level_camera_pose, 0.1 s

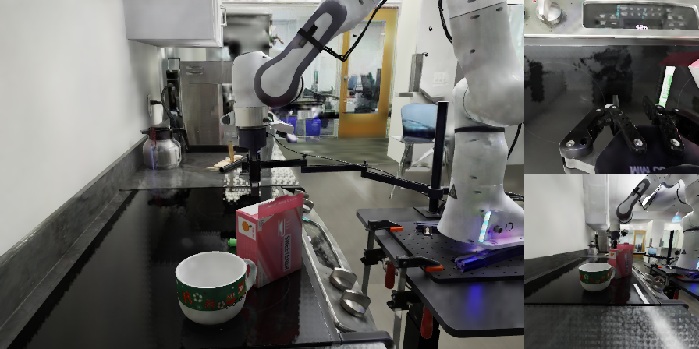R -19 321 940, 5 100 -7, 7 -8 -99, 44. Camera 424, 0 29 96, 100 0 0
R495580485505600493507492401044

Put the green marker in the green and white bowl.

R490582477520598496502496400044
